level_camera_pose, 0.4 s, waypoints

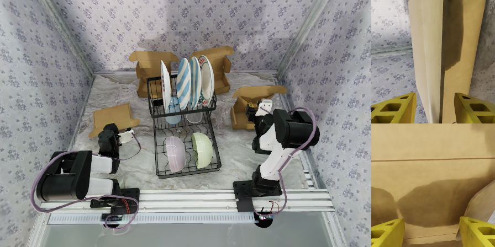R 344 742 540, 7 10 99, 100 -3 -7, 48. L -356 785 429, -28 39 88, 10 92 -37, 32. Camera 852, -1 86 50, 100 1 0
R586686385507510599600497493048 L411696357472539588510592463032

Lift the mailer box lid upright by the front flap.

R584695373504539592600493498072 L411691358472539588510592463024
